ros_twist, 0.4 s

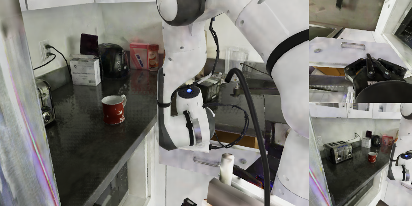R 449 -239 -77, 19 -39 -90, 87 49 -3, 0. Camera -71 489 539, 65 -63 -42, -70 -71 0

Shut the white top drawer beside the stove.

twist: {linear: {x: 0.041, y: -0.088, z: -0.004}, angular: {x: -0.23, y: -0.15, z: -0.07}}
gripper: {position: 0.000}
